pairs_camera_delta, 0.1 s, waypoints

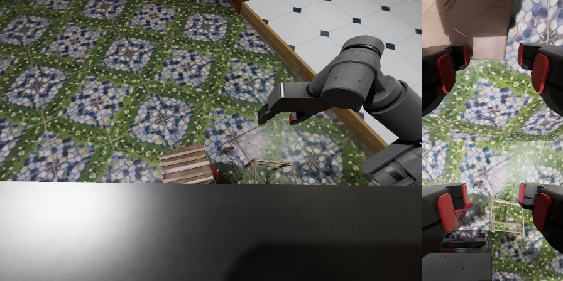R 262 -84 798, 0 16 99, 100 1 0, 106. L -752 425 983, -6 54 84, 16 83 -53, 106. Base. Camera 984, 1 -43 -90

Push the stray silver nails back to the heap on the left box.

R: position x=+0 y=+0 z=+0 rotation rx=+0.0 ry=+0.4 rz=-0.2 grip=-1 | L: position x=+2 y=+0 z=+0 rotation rx=-0.1 ry=-0.4 rz=+0.1 grip=+1 | base forward=+0 left=+0 turn_left=+0.0
